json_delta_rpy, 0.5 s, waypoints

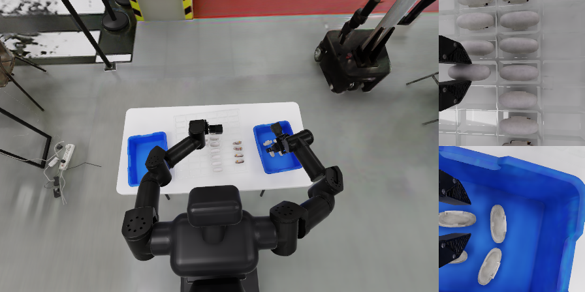R 476 -365 49, 24 9 -97, 33 -94 -1, 40. L 529 64 67, 1 0 -100, -100 -4 -1, 22. Camera 6 -22 1328, 37 -2 -93, -5 -100 0

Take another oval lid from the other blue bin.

{"right": {"position": {"x": 3.5, "y": 1.2, "z": -16.2}, "rotation": {"roll": 0.0, "pitch": 0.0, "yaw": 0.1}}, "left": {"position": {"x": -0.4, "y": 1.7, "z": -16.3}, "rotation": {"roll": -0.2, "pitch": -0.1, "yaw": -0.1}, "grip": 0.00}}
